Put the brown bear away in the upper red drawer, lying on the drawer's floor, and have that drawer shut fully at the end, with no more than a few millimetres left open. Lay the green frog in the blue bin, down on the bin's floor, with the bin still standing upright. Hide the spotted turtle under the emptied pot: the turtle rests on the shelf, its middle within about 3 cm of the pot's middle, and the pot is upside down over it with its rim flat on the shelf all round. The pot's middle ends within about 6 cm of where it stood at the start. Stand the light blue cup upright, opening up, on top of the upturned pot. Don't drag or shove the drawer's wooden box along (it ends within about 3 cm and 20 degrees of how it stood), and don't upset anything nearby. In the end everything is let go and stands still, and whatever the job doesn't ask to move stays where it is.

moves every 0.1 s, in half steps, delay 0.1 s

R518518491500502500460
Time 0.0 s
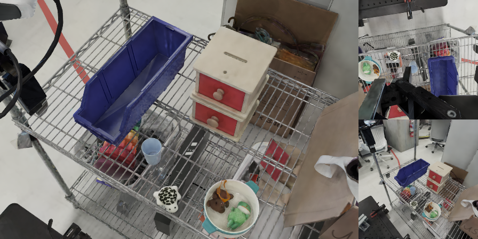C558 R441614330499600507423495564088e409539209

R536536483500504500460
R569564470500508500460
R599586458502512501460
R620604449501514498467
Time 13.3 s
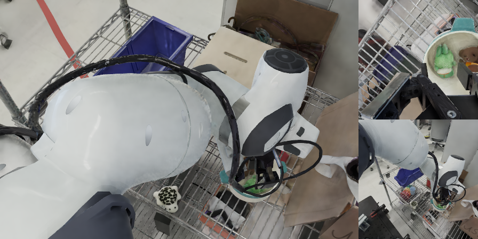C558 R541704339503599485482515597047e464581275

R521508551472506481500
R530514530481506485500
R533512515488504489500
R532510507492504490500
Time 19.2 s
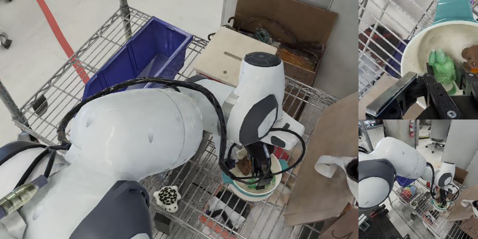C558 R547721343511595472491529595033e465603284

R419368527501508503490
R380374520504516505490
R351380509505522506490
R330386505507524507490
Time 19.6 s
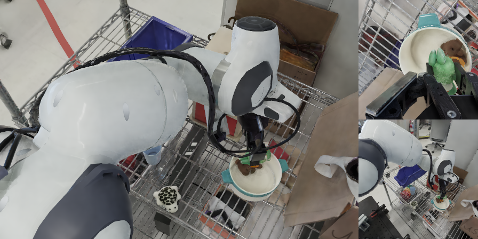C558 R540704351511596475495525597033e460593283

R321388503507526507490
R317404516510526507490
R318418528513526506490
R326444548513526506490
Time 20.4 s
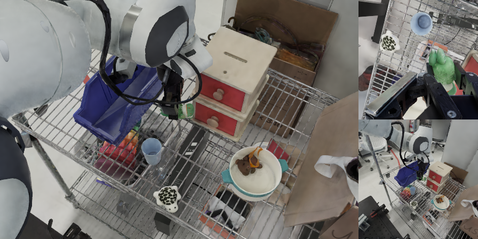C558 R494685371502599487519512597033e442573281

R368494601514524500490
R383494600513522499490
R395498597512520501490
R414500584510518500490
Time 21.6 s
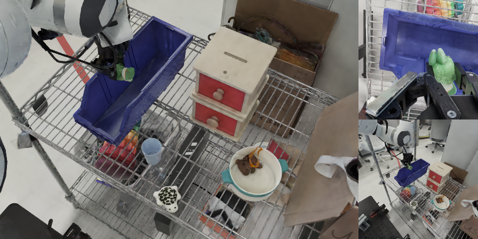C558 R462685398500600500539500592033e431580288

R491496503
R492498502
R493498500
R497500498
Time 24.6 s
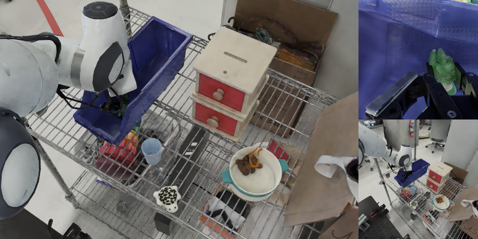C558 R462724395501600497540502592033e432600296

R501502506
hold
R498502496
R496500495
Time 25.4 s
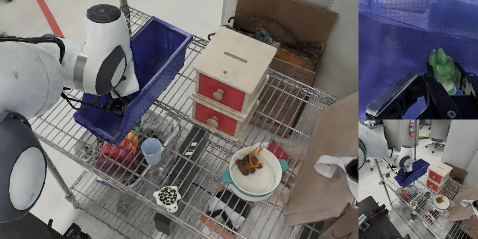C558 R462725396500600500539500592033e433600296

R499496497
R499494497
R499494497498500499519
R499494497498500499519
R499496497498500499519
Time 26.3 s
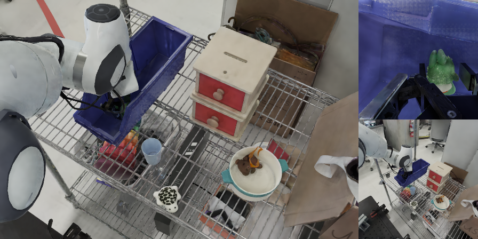C558 R462724396500600501539500592052e433600295

hold
hold
hold
hold
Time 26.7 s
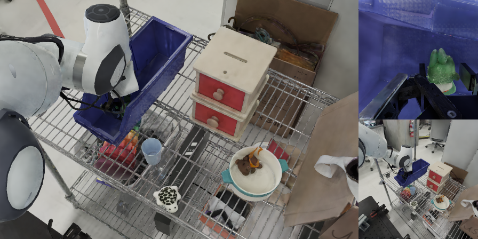C558 R462724396500600500539500592052e433599295

hold
R499472497
R499442497
R499392497
R498352496
R498330492
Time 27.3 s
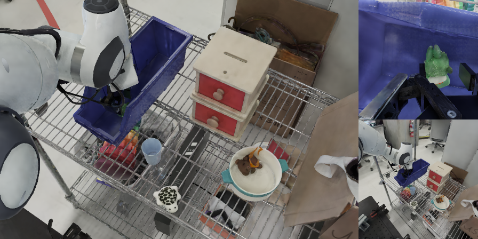C558 R462716397500600501539499592052e432595294

R496324488
R511348474498490496500
R525374464498480492500
R552416446501458484500
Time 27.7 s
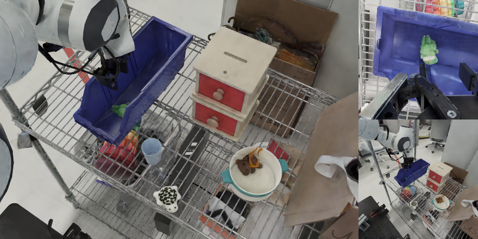C558 R463690397501600501537499593052e431581288

R571444432506440477500
R592462422509422472500
R602468417511412469500
R610470420513408467500
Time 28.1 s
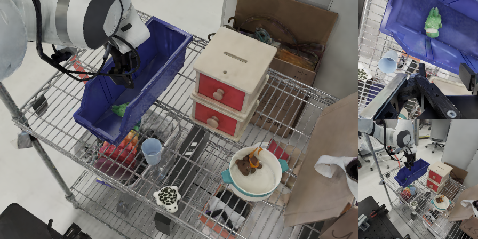C558 R475681390512599504509495599052e432570281

R613468427513404467500
R617472442515404467500
R618476455515402467500
R616482473514406469500
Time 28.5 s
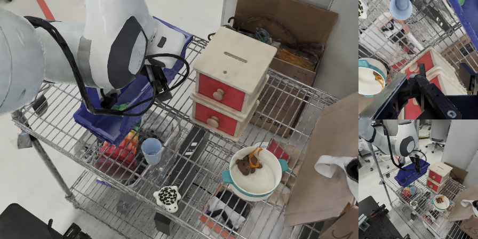C558 R494677379524596518463492592052e437561272

R613486487514410469500
R599488500513422470500
R586490508513430475500
R566492514512446479500
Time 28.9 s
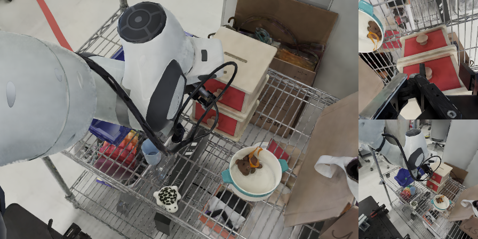C558 R511676374526591533427496569052e446559266

R553496522511456483500
R535498524510472490500
R519500525507482493500
R511498527508490496500
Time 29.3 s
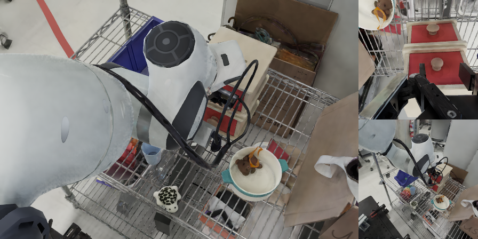C558 R518675373525589539415500553052e453560262

R510496528508494496500
R511496527508494496500
R515498525508496496500
R514500522507496497500
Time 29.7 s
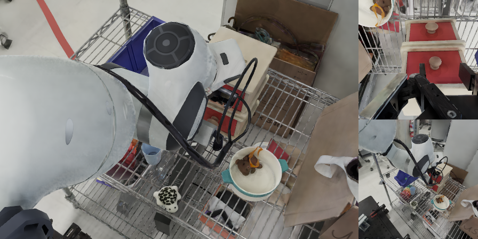C558 R517675374525588541414501551052e454560262

R513500516
R509500511
R505500506
hold
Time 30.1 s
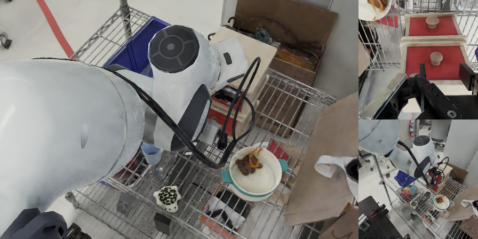C558 R519675376525587543413500550052e455562263

hold
R496498499
hold
hold
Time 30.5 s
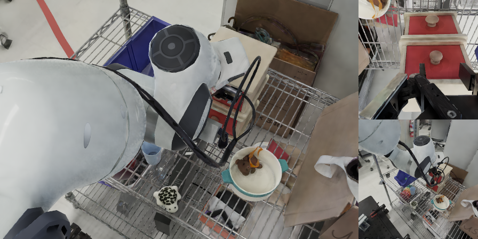C558 R519675377525586544413500550052e456563263

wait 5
R503524502
R509548508
R513564516
R519572525
R523568533
R525562539
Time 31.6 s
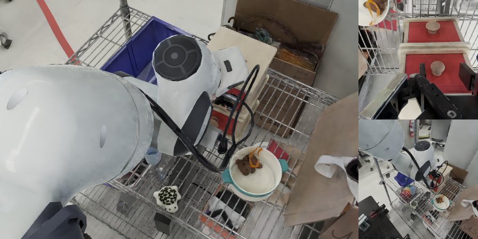C558 R519682377524587543413500550052e458566266

R519542532
R516524526
R512512518
R511504512
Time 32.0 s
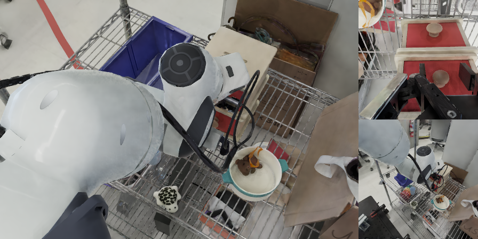C558 R521689380524587543413499550052e460571269

R509502508
R507504507
R505504506
R504504505
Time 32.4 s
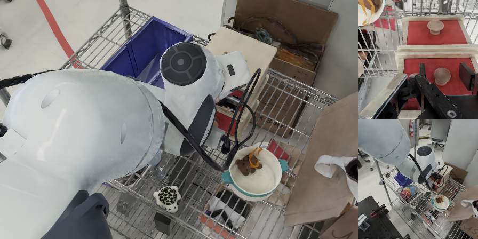C558 R522688381525587543413500550052e460572270

R502504504
hold
hold
hold
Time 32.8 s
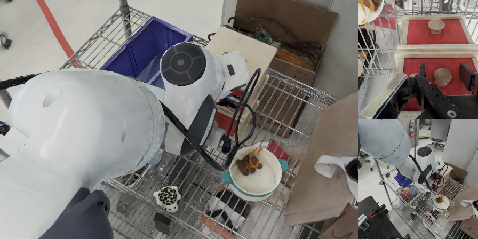C558 R522689381525587543413500549052e460573271

hold
hold
R498498499500500500460
R498498499500500500460
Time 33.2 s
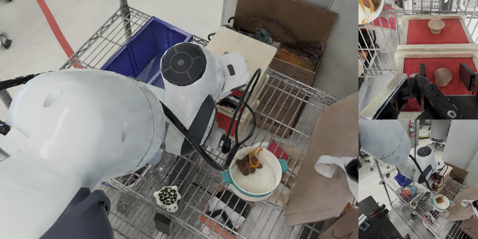C558 R522689381525586543413500550051e460573271

R498498499500500500460
R498498499499500502460
R498498499499500502469
R498498499499500502477
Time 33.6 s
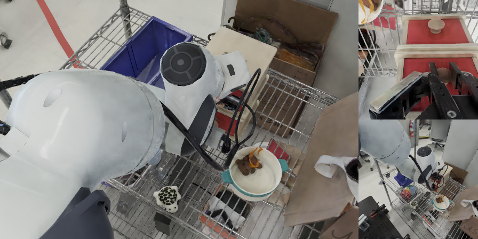C558 R522689382525586544413500550024e460573271

R498498499499500502477
R498498499499500502477
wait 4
R487498477
R474498456
R460498431
R447498408
R441498399
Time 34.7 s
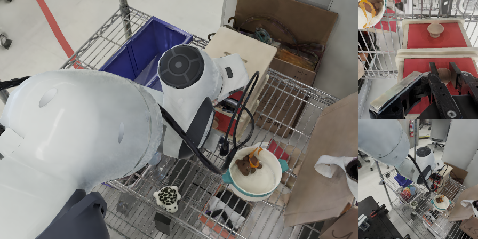C558 R521689378525587543413500550024e459571269

R439498395
R446498405
R454498418
R466498440
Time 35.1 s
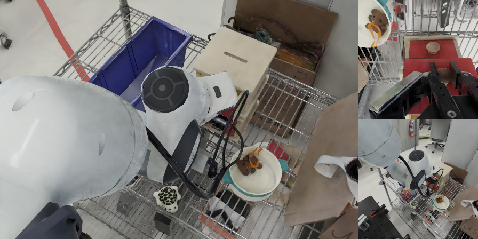C558 R514689368524587543413500550024e457564265

R478498458
R485498473
R490496479
R492496483
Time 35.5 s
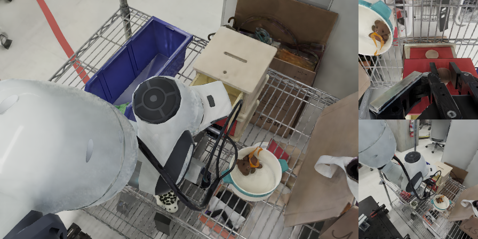C558 R512689363524588542413499550024e455562263

R494496484
R495496487
R498496492
R501496496
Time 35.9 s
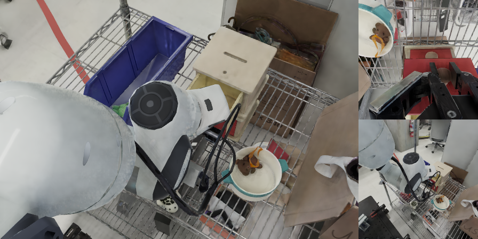C558 R510689362524587543413499550024e455561262

R503496499
R505496503
R504496505
R504496505
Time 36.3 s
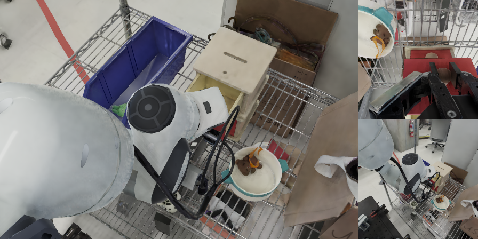C558 R510689361524587543413500550024e454561262

R504496505
R504496505
R505496503
R505498503
R504498505
R502498504
R502498504
R502500504501500498522
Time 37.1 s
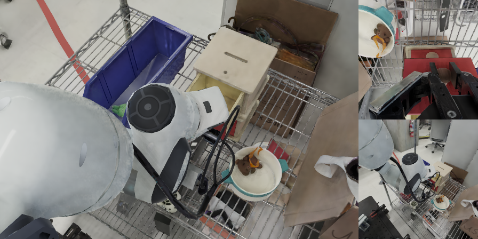C558 R510689361525587543413500550024e454560262

R502500504501500498522
R501500503500500500522
R496506499497500501514
R493512495497500501506
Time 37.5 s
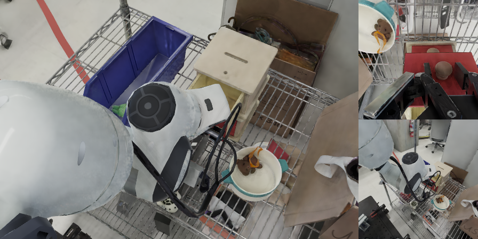C558 R512687362526586544413500550043e454560262

R493512495
R493512495
R495512494
R497512493
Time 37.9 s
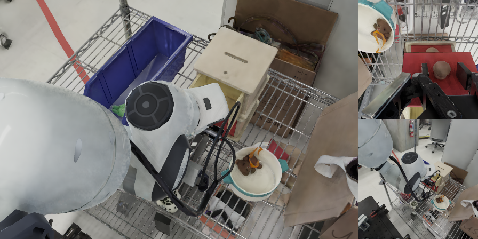C558 R511688362526586544413501550046e453560263

R499510494
R499506497
hold
R492478487
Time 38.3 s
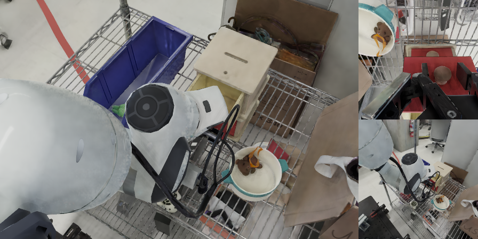C558 R511689361525587543413501550046e453560263

R485456475
R483440462501502503500
R481428450501506506500
R502444448501516516500
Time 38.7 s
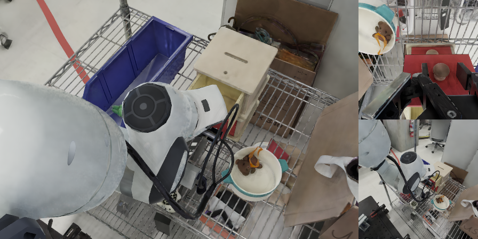C558 R510686360526586544414500550046e453559261

R522466450501528523500
R553498454503542534500
R575524462505552542500
R598550470508562549500
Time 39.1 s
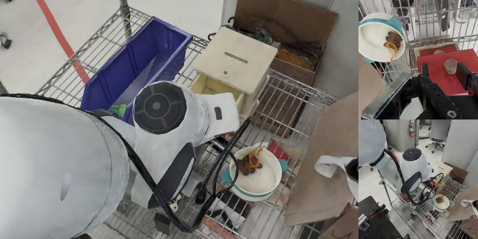C558 R512682354523588541420493560046e453555254

R614570481510568553500
R617588493509566550500
R614598500509560547500
R598592509509552540500
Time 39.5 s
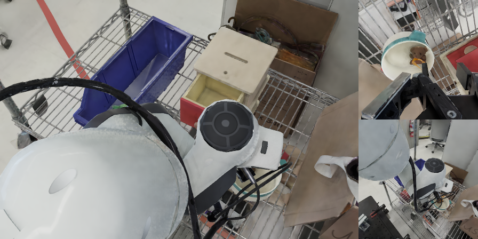C558 R529692345514592536451475584046e465561252

R585582514508544534500
R566562516508534527500
R555546516507526522500
R539524517505518513500
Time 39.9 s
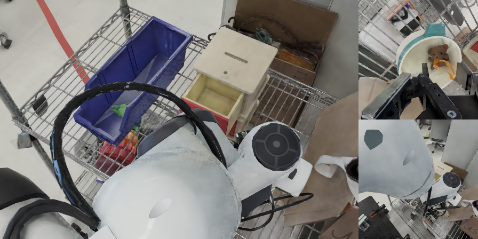C558 R539704343507593535475468591046e475572254

R526508515503510509500
R517498514504506505500
R511494512504504505500
R510494510504504505500
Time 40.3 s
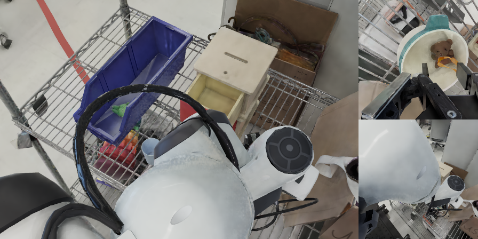C558 R542707344505593535480466592046e478576255

R508494510
R507496507
R505498506
hold
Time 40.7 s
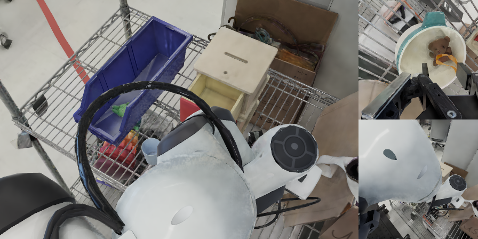C558 R543706345504593536482465592046e478576255

hold
hold
hold
hold
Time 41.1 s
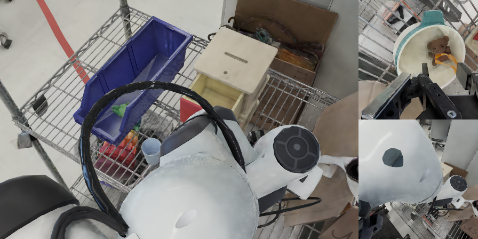C558 R544706346504593537483464592046e479577254

hold
hold
R501508503498490496500
R503514507499482494500
R505528513498474492500
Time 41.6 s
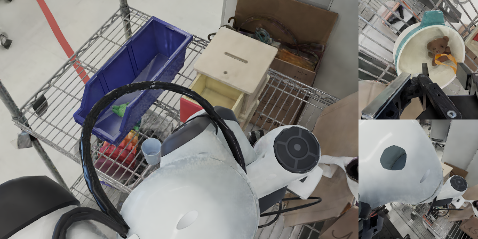C558 R544706346503593537481465592046e479577254

R509538518497468491500
R514550522497470491500
R515556525497472491500
R515564527497480491500
